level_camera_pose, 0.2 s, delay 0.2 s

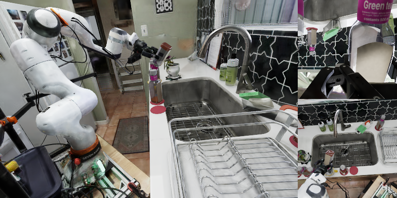R 47 170 925, 81 44 -40, 46 -4 89, 59. Camera 675, -6 44 90, 99 13 0
R512542481581544460546496589059

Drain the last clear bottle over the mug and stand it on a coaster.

R518543474558574465555497584019
